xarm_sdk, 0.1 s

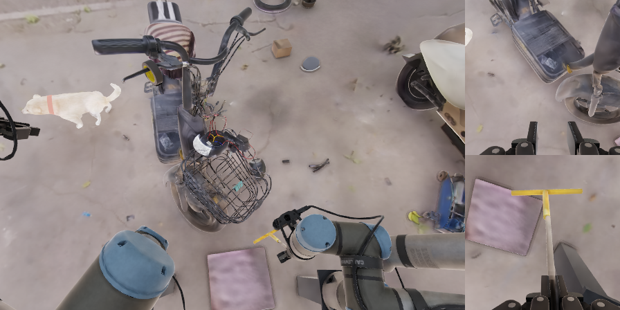R 131 -177 636, -5 -7 -100, 47 -88 3, 8. L 394 560 942, 42 -17 -89, -37 -93 0, 32. Camera 77 21 1467, 43 1 -90, 2 -100 0
right.set_servo_cartesian([130.5, -177.2, 636.1, 178.0, 4.3, 27.7])
right.set_gripper_position(81)
left.set_servo_cartesian([394.1, 559.9, 942.4, 180.0, -26.9, -21.7])
left.set_gripper_position(307)

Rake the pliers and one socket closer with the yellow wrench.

right.set_servo_cartesian([119.2, -121.9, 598.5, 177.0, 2.7, 25.2])
right.set_gripper_position(0)
left.set_servo_cartesian([394.1, 559.7, 942.2, 180.0, -26.9, -21.8])
left.set_gripper_position(305)
